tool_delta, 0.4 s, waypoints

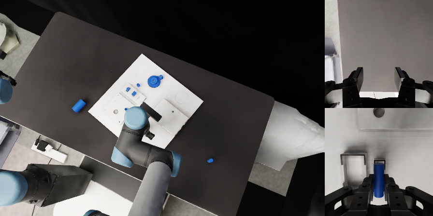R -84 1070 167, 0 100 0, 77 0 -64, 14. L -625 945 348, 0 100 0, 92 0 -38, 44. Camera 1130, 0 97 24, 100 0 0

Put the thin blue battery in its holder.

R498502505500500500486 L500500500500500500499
